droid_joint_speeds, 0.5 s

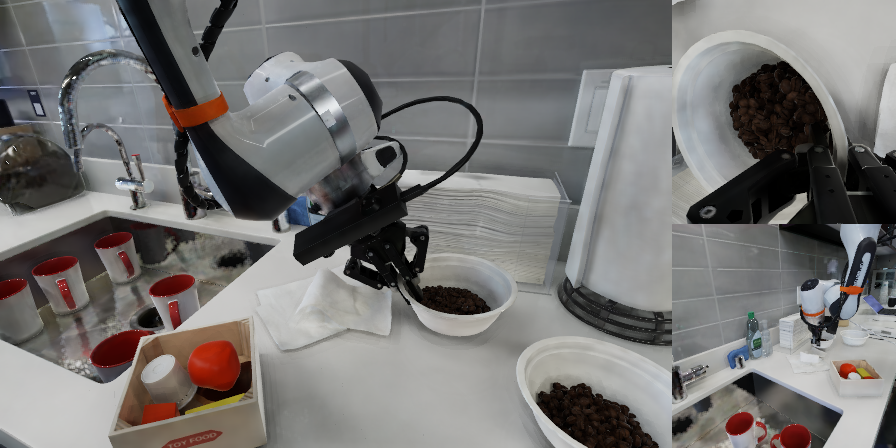R joints -15 19 -7 -135 -75 158 32, 494 -224 44, 15 -49 -86, -23 83 -51, 8. Camera 63 -337 358, 80 43 -42, 45 -89 -5

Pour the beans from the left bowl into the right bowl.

[0.00, -0.27, 0.03, -0.12, 0.28, -0.09, -0.31, 0.92]
